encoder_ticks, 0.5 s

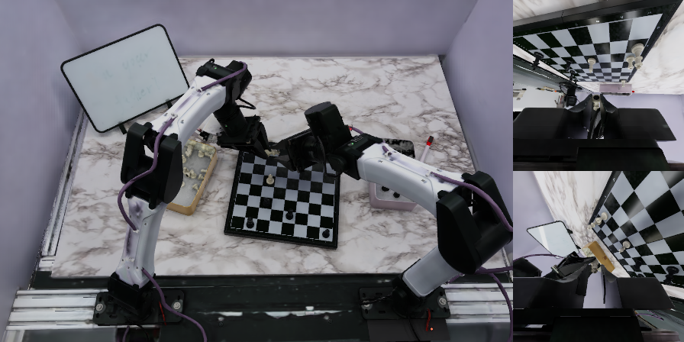R joints 34 91 60 -16 -4 99, 335 -25 134, 53 43 -74, -69 -28 -66, 27. L joints -27 129 116 -78 27 -97, 344 15 117, -22 -38 -90, 94 -34 -9, 18. Camera -169 45 953, 48 -1 -88, -2 -100 1
2434,3079,2731,1862,2006,3171,27,1740,3517,3373,1161,2353,949,18

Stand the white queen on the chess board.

2434,3079,2731,1863,2006,3171,0,1740,3517,3373,1161,2353,949,0
